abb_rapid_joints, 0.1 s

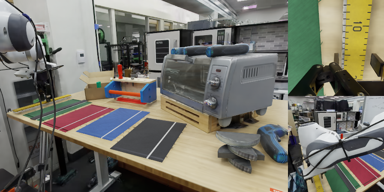R joints 47 66 5 -44 -6 111 51, 520 604 28, 0 0 -100, 3 100 0, 54. Camera -16 -410 305, 81 52 -28, 53 -85 -5
MoveAbsJ [46.8,66.3,5.5,-44.4,-6.1,110.6,51.3], vmax, fine, tool0;
g_MoveTo 53.8;

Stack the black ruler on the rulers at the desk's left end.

MoveAbsJ [46.7,65.3,5.5,-45.8,-6.1,111.1,51.2], vmax, fine, tool0;
g_MoveTo 53.7;
